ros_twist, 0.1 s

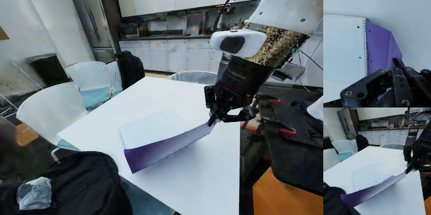R 387 280 168, 26 5 -96, -80 57 -19, 2. Camera 392 548 400, 39 -71 -59, -90 -43 -7

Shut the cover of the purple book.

twist: {linear: {x: 0.004, y: 0.000, z: 0.000}, angular: {x: 0.00, y: 0.00, z: 0.00}}
gripper: {position: 0.000}
